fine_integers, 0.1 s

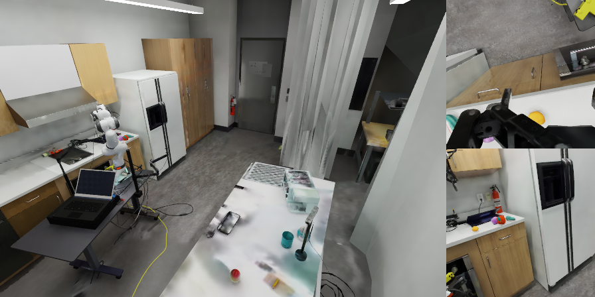R 269 -316 506, -6 -14 -99, 48 86 -15, 88. Camera -1600 1720 1543, 19 -86 -48, -98 -21 0
26898,-31631,50626,-7795,-30102,2313,8791

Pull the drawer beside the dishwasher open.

37430,-23915,51207,-2581,-31298,3187,8791
